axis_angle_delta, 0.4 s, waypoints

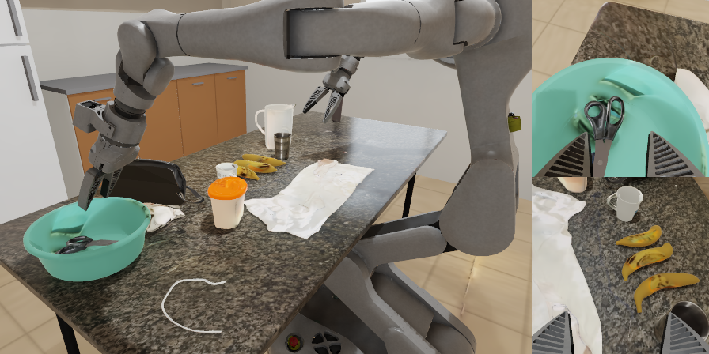R 486 -189 201, 27 54 -80, 96 -23 17, 90. L 611 607 149, 49 16 -86, 32 -95 0, 56. Camera -111 962 505, 53 -75 -40, -81 -58 0

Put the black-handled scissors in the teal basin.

right position: 0.0 0.0 0.0; rotation: 0.40 0.60 -0.70 0.1; gripper: 9.1
left position: 0.1 0.0 0.9; rotation: 0.51 -0.86 0.02 0.4; gripper: 5.8
